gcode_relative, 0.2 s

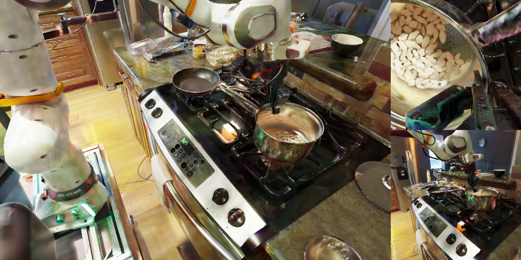R 610 -139 368, 13 -23 -96, 32 93 -18, 7. Camera 128 -516 802, 35 65 -68, 88 -47 0

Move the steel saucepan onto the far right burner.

G91 G1 X-0.4 Y0.1 Z-0.2 A0.0 B0.0 C0.0 S0.0
